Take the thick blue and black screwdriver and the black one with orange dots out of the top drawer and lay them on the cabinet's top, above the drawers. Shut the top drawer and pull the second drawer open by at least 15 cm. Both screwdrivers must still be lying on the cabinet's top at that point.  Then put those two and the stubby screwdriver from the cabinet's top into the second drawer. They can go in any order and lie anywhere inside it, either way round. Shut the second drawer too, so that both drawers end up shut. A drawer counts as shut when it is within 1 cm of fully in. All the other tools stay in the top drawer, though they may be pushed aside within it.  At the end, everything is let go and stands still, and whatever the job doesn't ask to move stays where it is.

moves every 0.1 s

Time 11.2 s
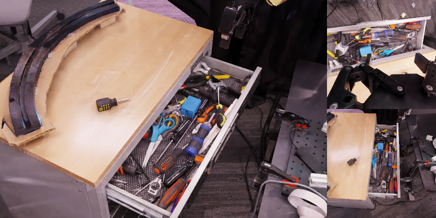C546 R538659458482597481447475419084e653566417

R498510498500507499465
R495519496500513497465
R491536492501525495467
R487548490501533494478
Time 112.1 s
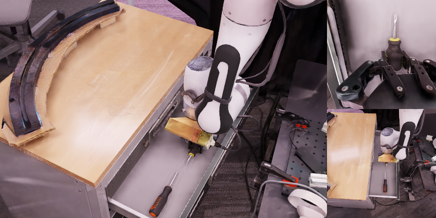C546 R523760456502600499412502547031e564594440

R498498500
hold
hold
R502499500
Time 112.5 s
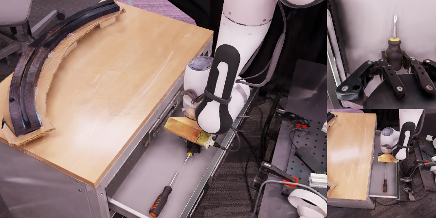C546 R521759456500600499412501548032e564594440

R503500500
R503500500
R502500499
hold
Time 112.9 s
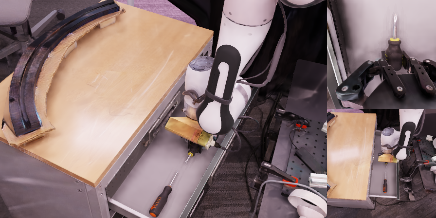C546 R522760456501600500412501548032e564594440

hold
hold
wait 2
R500499500500500500514
R500498500500500500513
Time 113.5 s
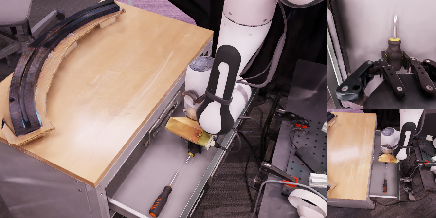C546 R522760456501600500413501548032e564594440

R500498500500500500513
R500498500500500500512
R500483500
R500468501
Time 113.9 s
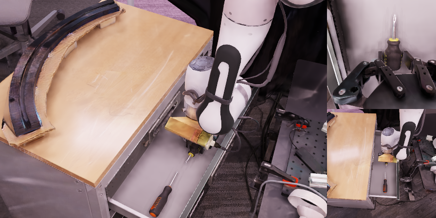C546 R522759456500600500413500549044e566593440

R501441501
R504418500
R509411487500493498500
R514413474500487497500
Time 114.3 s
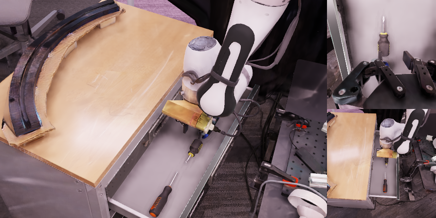C546 R519741457499600501411498546044e576581435

R521437455501476497500
R526461443503467496500
R529482436504460495500
R529493434505457495500
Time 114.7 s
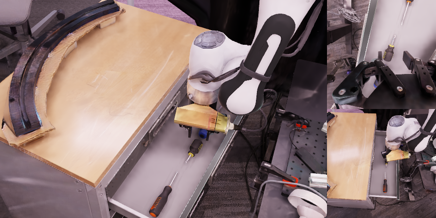C546 R523728440500600503401499516044e589571427

R527497435505455495500
R523497436505454496500
R520495437505454496500
R518494438505453497500
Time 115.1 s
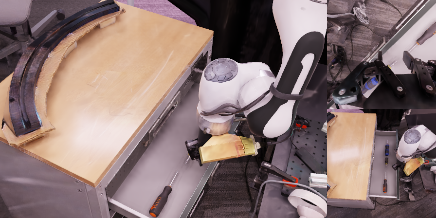C546 R528729418500600508404503472044e592570421

R517496441505453497500
R516498444505453496500
R512510457507458496500
R507521468508462497500
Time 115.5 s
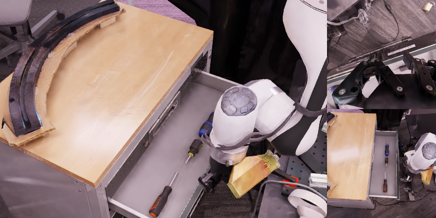C546 R533729400497599511425505434044e592571415

R498539485509469498500
R489555496509475499500
R482561504508481500500
R479563507508484500500
